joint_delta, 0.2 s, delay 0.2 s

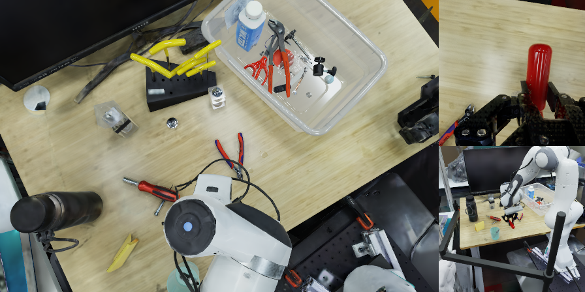R joints 12 8 14 -146 -2 146 26, 369 186 52, -15 -7 -99, -2 100 -7, 28. Camera 433 150 746, 12 -10 -99, -59 -81 0

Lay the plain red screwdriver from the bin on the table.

R504534494496468554502472
